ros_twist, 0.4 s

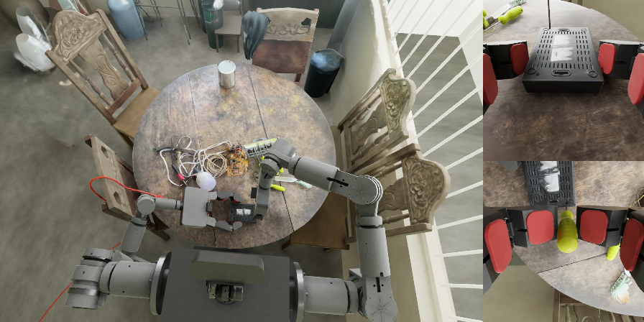R 345 -98 107, -1 0 -100, 100 -6 -1, 2. L 322 -7 24, 6 -91 -42, -100 -4 -5, 74. Camera 28 -24 1317, 40 2 -91, 8 -100 1

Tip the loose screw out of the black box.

right_twist: {linear: {x: 0.011, y: -0.007, z: 0.000}, angular: {x: 0.00, y: -0.01, z: 0.50}}
right_gripper: {position: 0.000}
left_twist: {linear: {x: 0.000, y: 0.000, z: 0.000}, angular: {x: 0.00, y: 0.00, z: 0.00}}
left_gripper: {position: 0.062}
